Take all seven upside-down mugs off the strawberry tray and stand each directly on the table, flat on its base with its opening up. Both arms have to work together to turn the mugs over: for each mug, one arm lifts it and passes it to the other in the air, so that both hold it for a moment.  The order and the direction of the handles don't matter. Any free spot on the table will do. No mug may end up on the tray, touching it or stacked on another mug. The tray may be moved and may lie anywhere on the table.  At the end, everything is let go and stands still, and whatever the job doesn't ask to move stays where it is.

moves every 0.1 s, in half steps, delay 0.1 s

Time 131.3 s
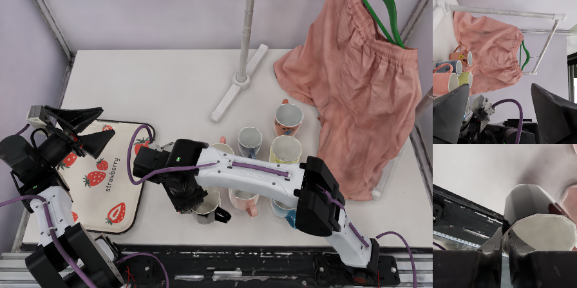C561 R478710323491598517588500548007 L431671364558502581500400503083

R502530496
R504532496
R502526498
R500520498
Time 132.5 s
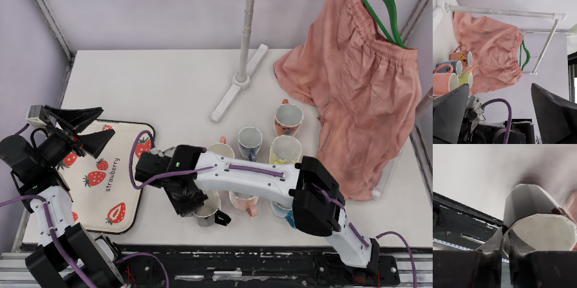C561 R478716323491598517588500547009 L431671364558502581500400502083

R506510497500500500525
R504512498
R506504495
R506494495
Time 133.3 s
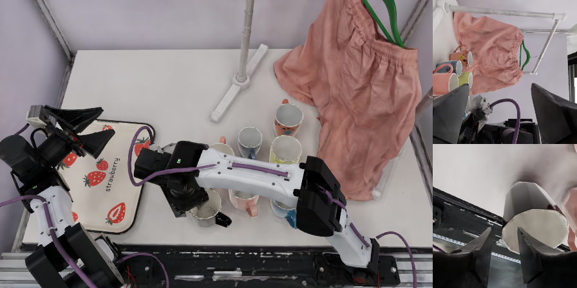C561 R476707323486597519588503547045 L431671364558502581500400502083

R539402484509500531538
R541406484512500537511
R517444492509500529507
R494482499504500518500
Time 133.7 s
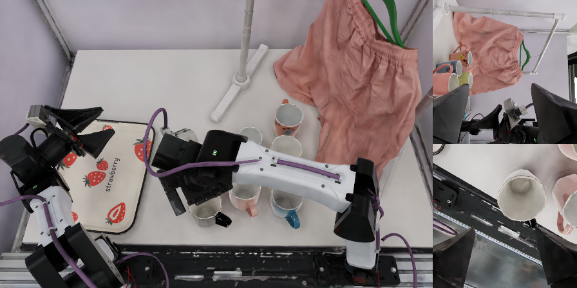C561 R485689321470592525587515548083 L431671364558502581500400502083

R478518504
R480538502
R484540502495500494500
R486540501495500492500
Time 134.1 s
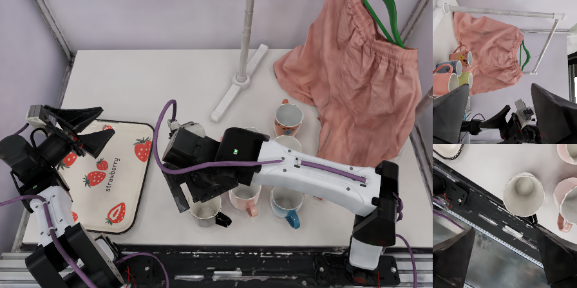C561 R484686321466590526586519548083 L431671364558502581500400502083

R488536501495500494500
R494524499
R498506496
R498494496
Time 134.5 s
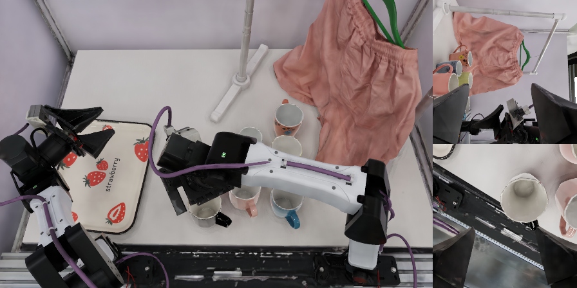C561 R483692321470592525587516547083 L431671364558502581500400502083

R498490496
R500492498
R500492498
R502492498
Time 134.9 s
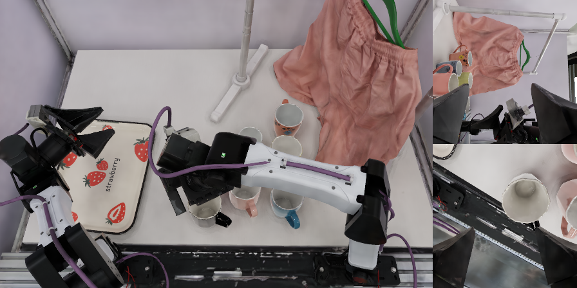C561 R482692321469592524586517547083 L431671364558502581500400502083

R502492498
R502492500
R502492500
R502492500
R502492500
R502492500
R502492500
R502494500
R500496500
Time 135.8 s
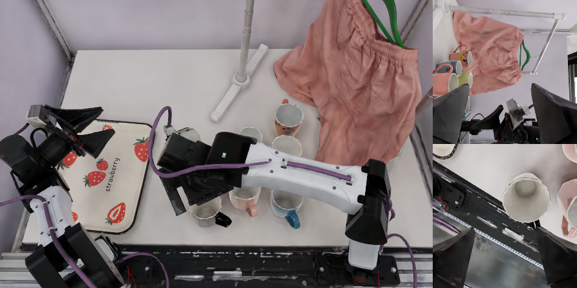C561 R482691321468592524586517548083 L431671364558502581500400502083

hold
hold
hold
hold
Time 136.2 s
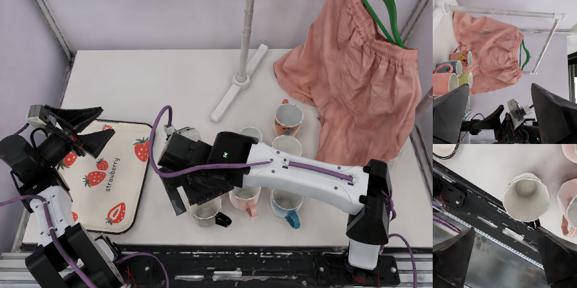C561 R482691321468592524586518548083 L431671364558502581500400502083

hold
hold
hold
hold
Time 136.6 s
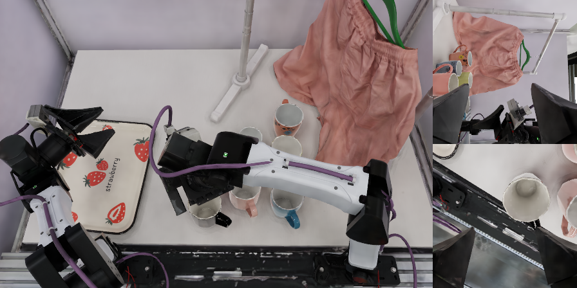C561 R482691321468592524586518548083 L431671364558502581500400502083

done
